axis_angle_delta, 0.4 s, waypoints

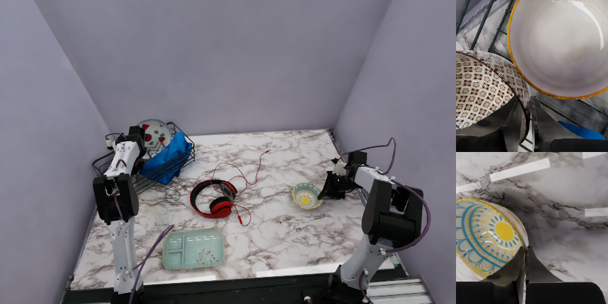R 354 -367 49, 42 29 -86, -18 -90 -40, 3. L 504 428 65, 15 60 -79, 84 -50 -22, 8. Camera -119 30 881, 66 -3 -75, -6 -100 -2

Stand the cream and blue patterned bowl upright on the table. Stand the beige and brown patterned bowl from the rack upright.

right position: -0.7 0.3 0.6; rotation: 0.22 0.93 0.30 1.8; gripper: 0.0
left position: -0.2 -0.4 2.2; rotation: 0.48 -0.66 -0.59 1.2; gripper: 0.0
